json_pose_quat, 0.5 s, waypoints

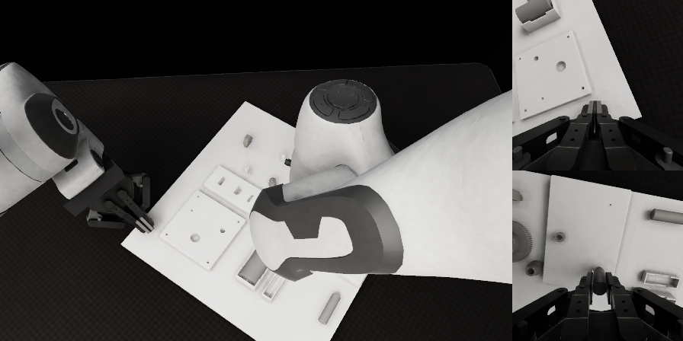R 455 -90 70, 0 0 -100, -91 42 0, 15. L 481 194 30, -28 -47 -84, -58 78 -24, 1. Camera 156 5 771, 50 -1 -87, -2 -100 0
{"right": {"position": [0.455, -0.090, 0.070], "rotation": [0.001, -0.539, 0.843, -0.001], "gripper": 0.015}, "left": {"position": [0.481, 0.194, 0.030], "rotation": [0.209, 0.271, -0.919, 0.195], "gripper": 0.001}}

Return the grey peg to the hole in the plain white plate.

{"right": {"position": [0.458, -0.088, 0.059], "rotation": [-0.002, -0.538, 0.843, -0.001], "gripper": 0.000}, "left": {"position": [0.483, 0.193, 0.019], "rotation": [0.207, 0.267, -0.921, 0.196], "gripper": 0.000}}
